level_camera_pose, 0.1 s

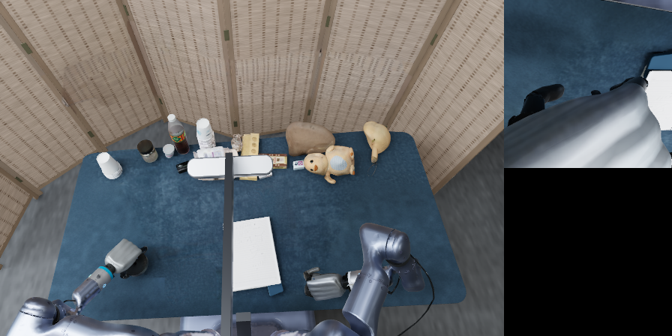R 200 1164 233, -7 93 36, -98 0 -19, 57, tips 15 78 127, 16 125 150, -9 77 98, -18 85 79, -40 99 85. L -448 1213 304, 1 100 0, 47 0 88, 83, tips -18 73 127, -8 145 142, 9 86 83, 29 82 79, 45 94 67. Camera 1269, -2 87 50, 100 2 0
R550791308493593536402500481057t500500500i500500500m500500500r500500500l500500500 L388803326501600500547500588083t500500500i500500500m500500500r500500500l500500500

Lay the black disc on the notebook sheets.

R550791308493593536402500481063t500500499i500499500 L398800327501600500550499587068
